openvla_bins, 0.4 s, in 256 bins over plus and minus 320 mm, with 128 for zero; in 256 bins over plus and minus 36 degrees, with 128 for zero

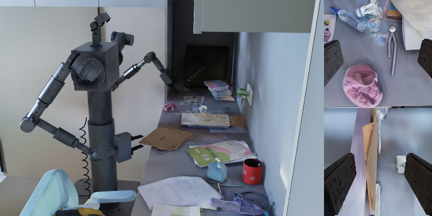R -122 188 1929, 76 -21 61, 1 -94 -34, 52. L 104 -124 2372, 59 78 20, -13 34 -93, 78. Camera 860, 0 -94 -34

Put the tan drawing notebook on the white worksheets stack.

130 130 130 129 128 128 55 128 128 128 128 128 128 255
